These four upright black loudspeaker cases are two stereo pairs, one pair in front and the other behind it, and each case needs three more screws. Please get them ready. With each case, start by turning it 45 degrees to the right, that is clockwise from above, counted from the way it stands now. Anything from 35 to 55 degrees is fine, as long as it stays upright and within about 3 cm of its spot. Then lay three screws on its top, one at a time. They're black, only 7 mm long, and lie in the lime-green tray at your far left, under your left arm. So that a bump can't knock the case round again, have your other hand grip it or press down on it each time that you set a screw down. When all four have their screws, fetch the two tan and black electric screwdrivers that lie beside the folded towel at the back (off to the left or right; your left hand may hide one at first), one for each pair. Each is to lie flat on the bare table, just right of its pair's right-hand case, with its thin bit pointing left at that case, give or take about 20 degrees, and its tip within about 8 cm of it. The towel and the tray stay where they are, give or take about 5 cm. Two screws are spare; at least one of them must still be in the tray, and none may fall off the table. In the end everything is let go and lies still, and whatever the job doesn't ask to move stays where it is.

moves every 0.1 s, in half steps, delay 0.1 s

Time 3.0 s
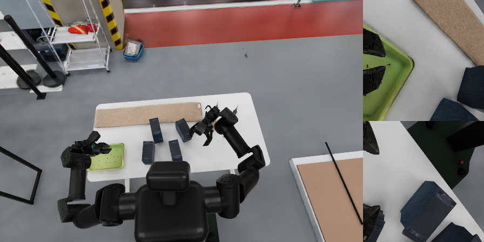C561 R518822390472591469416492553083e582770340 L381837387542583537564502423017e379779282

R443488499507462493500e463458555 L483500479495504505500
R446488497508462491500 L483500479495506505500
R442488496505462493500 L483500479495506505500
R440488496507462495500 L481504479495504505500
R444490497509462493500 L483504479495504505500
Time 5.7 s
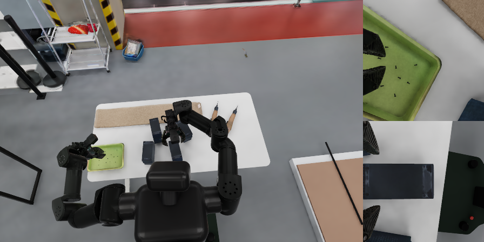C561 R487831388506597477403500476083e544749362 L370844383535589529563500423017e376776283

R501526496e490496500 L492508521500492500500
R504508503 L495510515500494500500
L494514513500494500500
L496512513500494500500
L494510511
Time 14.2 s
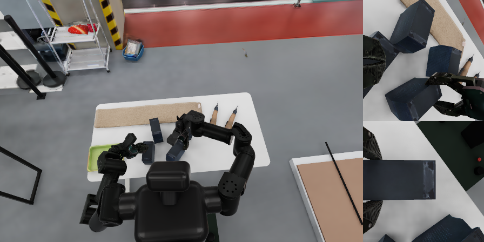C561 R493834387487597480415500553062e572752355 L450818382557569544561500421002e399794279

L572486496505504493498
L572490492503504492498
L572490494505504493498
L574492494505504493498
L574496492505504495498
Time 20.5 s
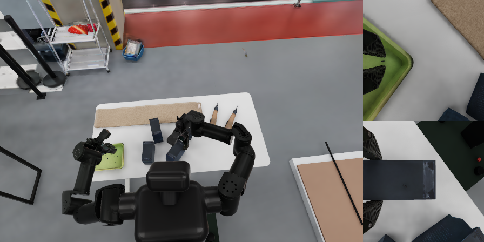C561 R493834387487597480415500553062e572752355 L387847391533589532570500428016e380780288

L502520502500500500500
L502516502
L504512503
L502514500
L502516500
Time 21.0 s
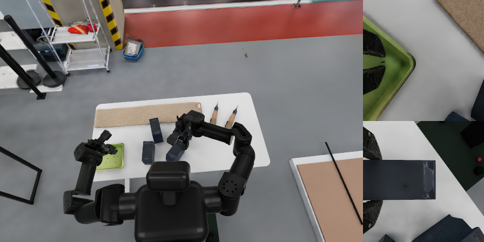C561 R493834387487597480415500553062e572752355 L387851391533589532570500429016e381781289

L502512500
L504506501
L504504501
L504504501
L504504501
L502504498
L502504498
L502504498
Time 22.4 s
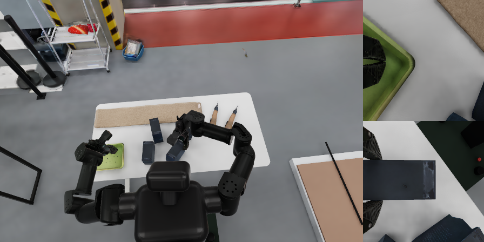C561 R493834387487597480415500553062e572752355 L388852391533589532570500428002e381781289

L499504496
L499504496
L499504496
L499504496
L499504496
L499504496
L499504496
L499504496
L499504496
L499484496
L501466496
L516434499505502497498
L533418499507504493498
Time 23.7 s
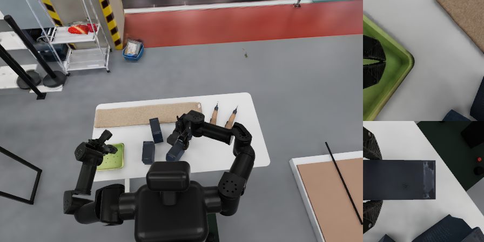C561 R493834387487597480415500553062e572752355 L390844390534588533570500428002e380780287

L543430495507504493498
L548444494507504495498
L556456491505504493498
L562460492505504493498
L566466491505504493498
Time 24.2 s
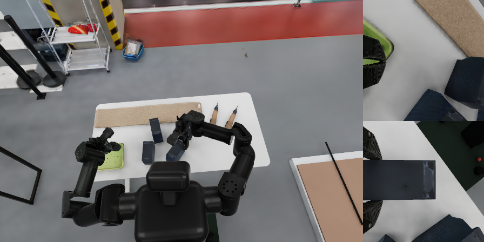C561 R493834387487597480415500553062e572752355 L402833389539585536568500427002e380781284

L566468491507504493498
L566470493507504493498
L566472491507504493498
L566476491507504493498
L568480491505504493498
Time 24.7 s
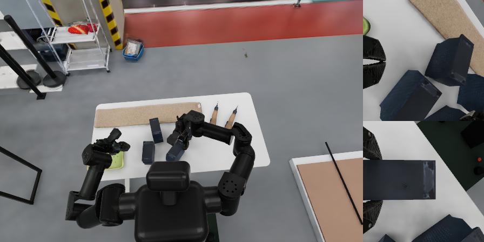C561 R493834387487597480415500553062e572752355 L419826386545580539566500425002e384784282

L568480491505504493498
L568480491507504493498
L568482491507504493498
L571484489505504493498
L571484489507504493498
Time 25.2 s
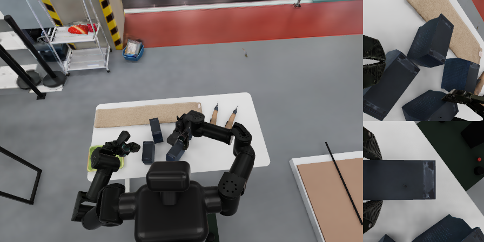C561 R493834387487597480415500553062e572752355 L436822384551575542564499423002e390789281

L571484489507504493498
L569488487505504493498
L571488489505504493498
L571488489505504493498
L573488490505506493498
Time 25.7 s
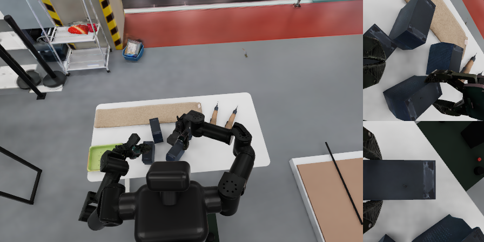C561 R493834387487597480415500553062e572752355 L454819381556570544562500421002e397793281

L571490489505504493498
L571492489507504493498
L571494487505504493498
L571494487505504493498
L571494489505504493498
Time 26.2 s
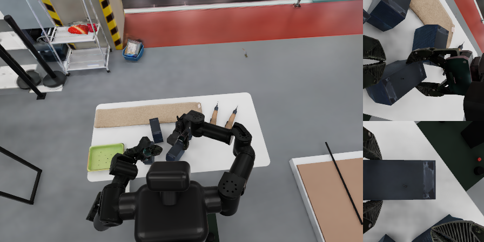C561 R493834387487597480415500553062e572752355 L471818379561564546560500420002e405797280

L569498487505504493498
L544498491503504494498
L536502492501502496498
L535504496503502496498
L538504492503504494498
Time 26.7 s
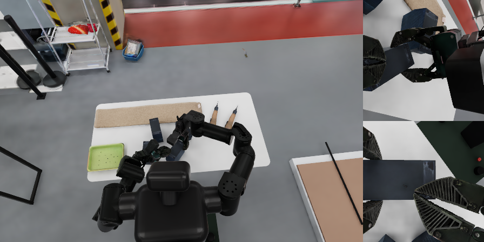C561 R493834387487597480415500553062e572752355 L485818377566560546557500418002e412799278

L523504496
L517508497
L512510498502500498498
L511512498
L509514497500500498498
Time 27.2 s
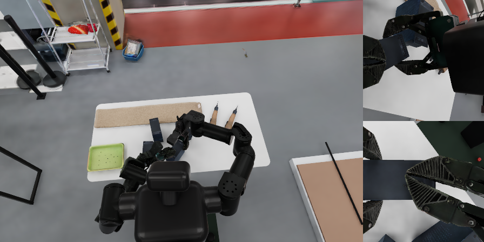C561 R493834387487597480415500553062e572752355 L489820376567558546557500418002e414800276

L506508499
L502510498
L502510500
L500510500e486496498
Le486496502
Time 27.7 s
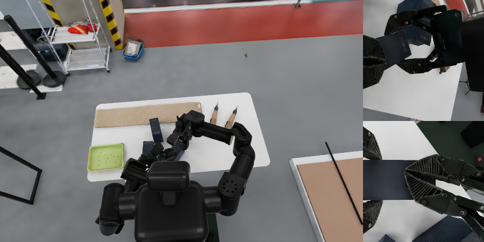C561 R493834387487597480415500553062e572752355 L490823376567557547557500418002e414800274

L496502499
hold
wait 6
L498500500500500500515
L498500500500500500515
L498480500500500500512
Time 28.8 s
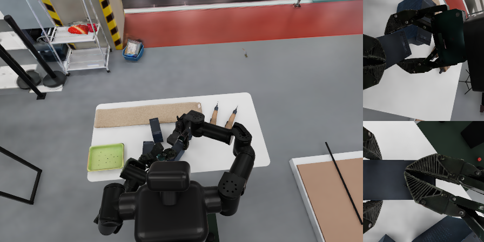C561 R493834387487597480415500553062e572752355 L489823376567558546557500418012e412799275

L498460500500500500505
L477452502500500502500
L457458501499500506500
L440470504499498506500
L435480501499498506500
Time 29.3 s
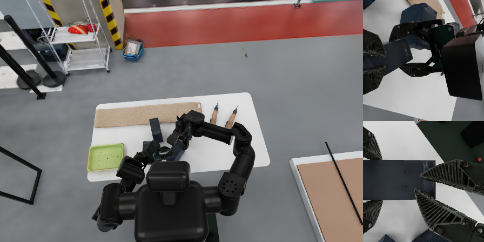C561 R493834387487597480415500553062e572752355 L481816375565562545558499418016e408798278

L429492498497496506500
L432496497497498506500
L432502497497498506500
L432502497497498506500
L430506496495498507500
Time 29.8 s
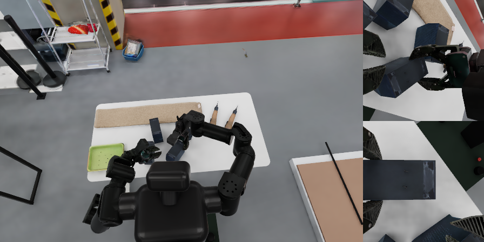C561 R493834387487597480415500553062e572752355 L463816375560567544560500420016e399794276

L429508498495496507500
L432510497497496506500
L432512495497498506500
L430514495495498507500
L430514496495498507500
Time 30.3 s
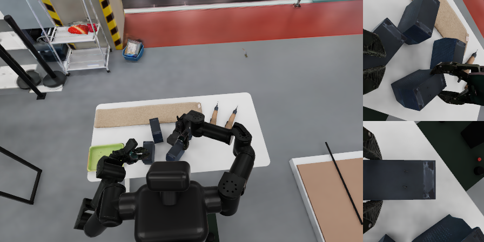C561 R493834387487597480415500553062e572752355 L444819374554572543562500422016e392790271

L432514497495498505500
L432516495495496505500
L432518495495496505500
L434518495495498505500
L434520495493498507500
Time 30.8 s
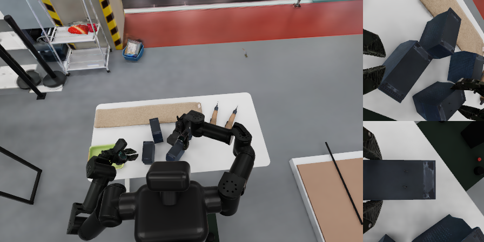C561 R493834387487597480415500553062e572752355 L426824373549577541564500423016e387785268

L434520495493498507500
L434520495495498505500
L434522495495496505500
L436524495495496505500
L436524495495498505500
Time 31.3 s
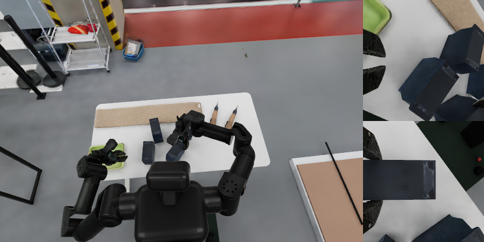C561 R493834387487597480415500553062e572752355 L409829372543582538567500425016e383781266

L436526494495498505500
L436526495495498505500
L438528496493498505500
L440530496493498505500
L442532496495498505500
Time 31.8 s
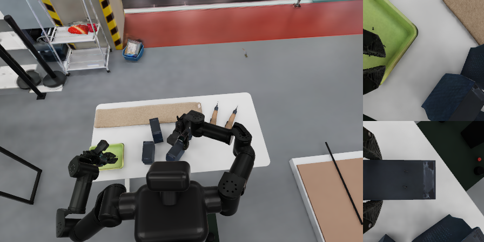C561 R493834387487597480415500553062e572752355 L390838371537586534568500427016e380778266

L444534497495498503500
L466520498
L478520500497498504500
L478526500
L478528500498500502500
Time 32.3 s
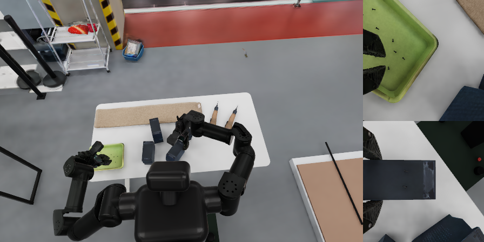C561 R493834387487597480415500553062e572752355 L382844370534588533570500428016e378777267

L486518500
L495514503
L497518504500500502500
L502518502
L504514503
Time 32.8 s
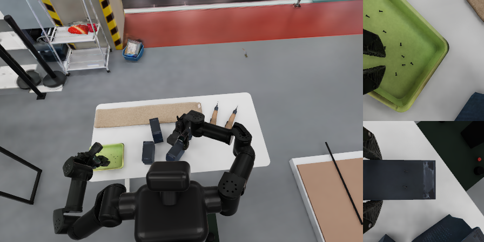C561 R493834387487597480415500553062e572752355 L379849370532589532570500429016e378777269

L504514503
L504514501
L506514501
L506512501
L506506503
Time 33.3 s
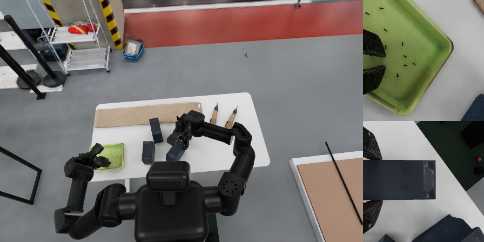C561 R493834387487597480415500553062e572752355 L379852370532589532570500429016e379778269

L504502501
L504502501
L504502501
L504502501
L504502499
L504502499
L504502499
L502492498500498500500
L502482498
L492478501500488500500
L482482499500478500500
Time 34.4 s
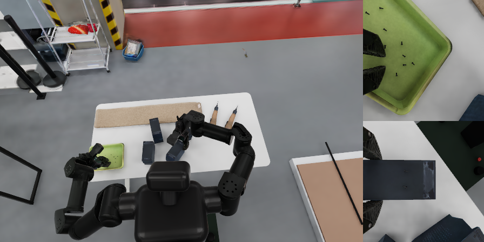C561 R493834387487597480415500553062e572752355 L377850370530589533575499434016e380778268

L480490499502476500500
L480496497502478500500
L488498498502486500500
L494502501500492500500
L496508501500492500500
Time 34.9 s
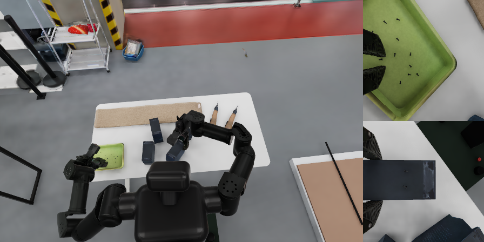C561 R493834387487597480415500553062e572752355 L374850369525589537584500445016e382780266

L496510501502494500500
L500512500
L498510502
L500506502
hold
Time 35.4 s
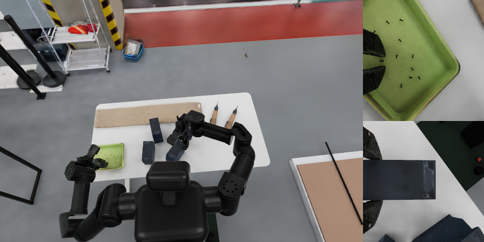C561 R493834387487597480415500553062e572752355 L373852369524589539585500447016e383782266

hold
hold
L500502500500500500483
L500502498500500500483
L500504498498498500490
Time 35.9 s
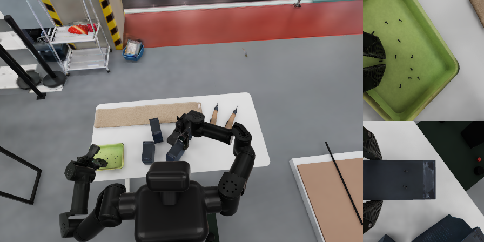C561 R493834387487597480415500553062e572752355 L374852369524589539585500447002e383782266

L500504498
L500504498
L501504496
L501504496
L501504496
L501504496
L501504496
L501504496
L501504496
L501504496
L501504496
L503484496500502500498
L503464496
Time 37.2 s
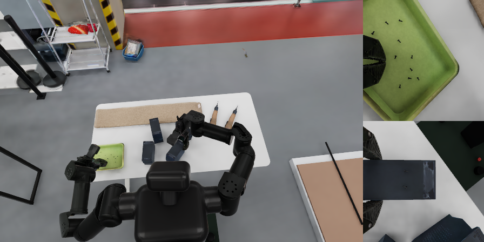C561 R493834387487597480415500553062e572752355 L374852369524589538585499448002e383781266

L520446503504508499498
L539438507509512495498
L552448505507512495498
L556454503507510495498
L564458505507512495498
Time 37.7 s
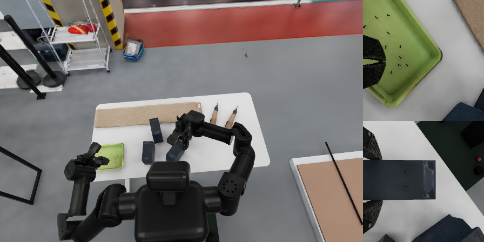C561 R493834387487597480415500553062e572752355 L383840369529587540581500441002e383780264

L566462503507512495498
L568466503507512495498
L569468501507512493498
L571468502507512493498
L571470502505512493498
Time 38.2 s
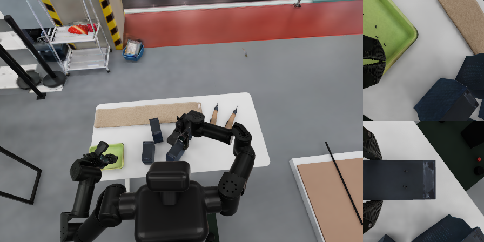C561 R493834387487597480415500553062e572752355 L399831370537583542575500434002e384781262

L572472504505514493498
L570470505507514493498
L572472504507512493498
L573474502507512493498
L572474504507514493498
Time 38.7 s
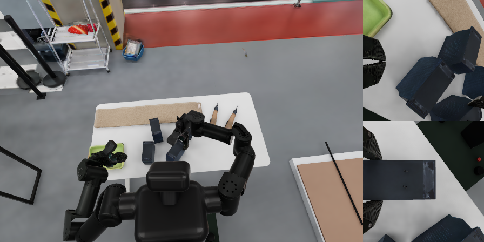C561 R493834387487597480415500553062e572752355 L417826370546578542568500426002e386783263

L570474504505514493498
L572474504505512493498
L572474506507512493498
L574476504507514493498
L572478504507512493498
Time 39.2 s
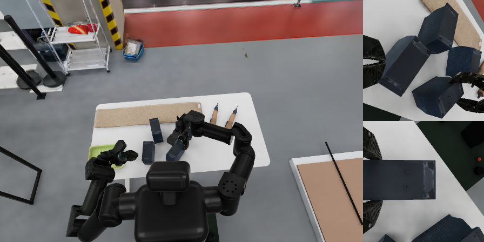C561 R493834387487597480415500553062e572752355 L435821371554574540559500420002e388786267

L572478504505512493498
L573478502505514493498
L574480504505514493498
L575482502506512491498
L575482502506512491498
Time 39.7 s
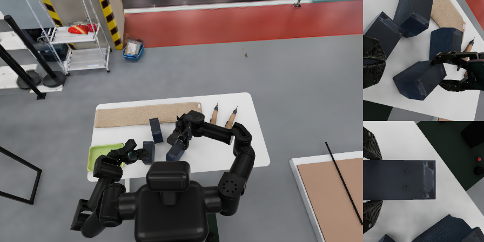C561 R493834387487597480415500553062e572752355 L452817372563568537551499414002e391789272

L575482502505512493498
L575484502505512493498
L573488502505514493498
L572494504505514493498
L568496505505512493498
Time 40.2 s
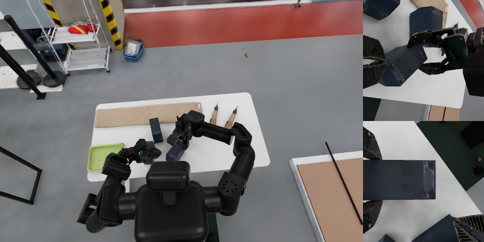C561 R493834387487597480415500553062e572752355 L471815372571563532542500409002e396793278

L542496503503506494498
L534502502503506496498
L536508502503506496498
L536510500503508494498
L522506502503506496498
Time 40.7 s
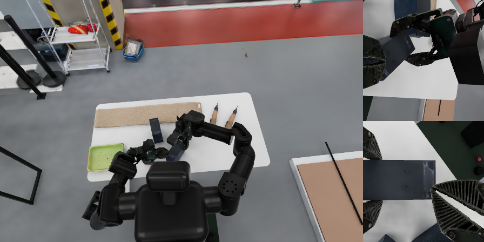C561 R493834387487597480415500553062e572752355 L482817372576559529536500407002e400795281

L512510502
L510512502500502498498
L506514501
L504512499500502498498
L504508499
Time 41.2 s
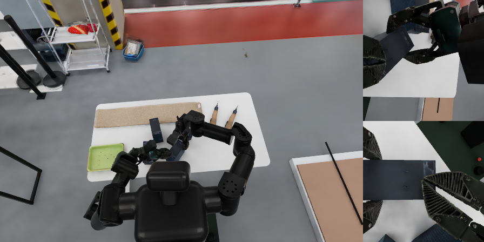C561 R493834387487597480415500553062e572752355 L484820373577558528534500406002e401795280

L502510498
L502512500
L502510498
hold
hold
